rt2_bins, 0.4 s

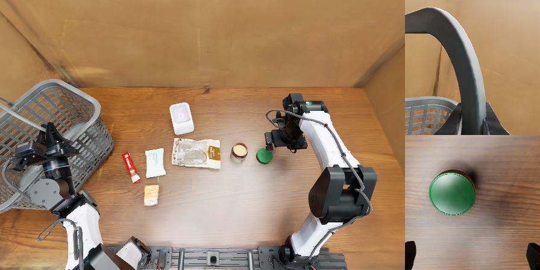R 368 -253 120, -1 0 -100, 2 -100 0, 92. L 315 460 366, 88 31 35, 26 -95 18, 14. Camera 31 38 858, 47 1 -88, 0 -100 -1

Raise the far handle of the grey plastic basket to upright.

0 128 128 128 128 128 128 25 128 128 128 128 128 128 232
